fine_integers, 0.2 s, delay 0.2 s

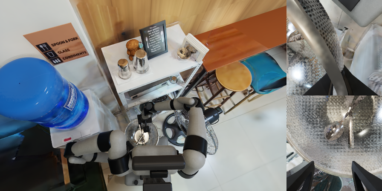R 254 25 -458, -17 -6 -98, -13 99 -4, 55. L 95 155 -544, 35 -20 -91, -53 76 -38, 11. Camera 36 56 680, 36 -2 -93, -3 -100 1
25393,2520,-45805,1922,-29619,694,5488,9536,15512,-54377,-8989,26827,-4525,1149

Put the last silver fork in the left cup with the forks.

20260,5471,-48172,2447,-27469,611,5634,9508,15503,-54374,-9005,26829,-4520,0
